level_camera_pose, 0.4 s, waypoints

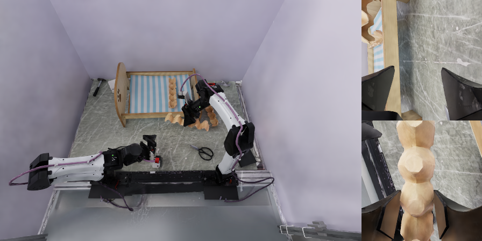R 77 780 459, -68 72 -12, 27 41 87, 51. L -88 841 350, 73 43 54, -3 80 -60, 76. Camera 974, 5 86 51, 100 -6 0
R519695365432572488527541587051 L478710338573543554497580440076

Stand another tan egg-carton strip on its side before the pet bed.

R508706357431567471509548587048 L480709338574535558499586450076
